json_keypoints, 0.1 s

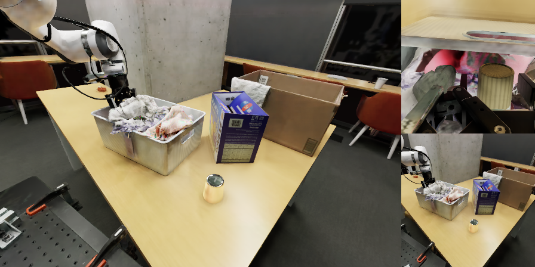R 687 260 132, -1 -18 -98, 99 13 -3, 64. Camera 255 -383 475, 74 43 -52, 54 -84 7
{"arm": {"points": [688.6, 281.8, 249.9, 645.6, 254.9, 133.2, 729.3, 265.8, 130.4]}}

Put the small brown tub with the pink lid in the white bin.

{"arm": {"points": [690.0, 287.7, 284.8, 646.9, 261.3, 168.1, 730.6, 272.3, 165.3]}}
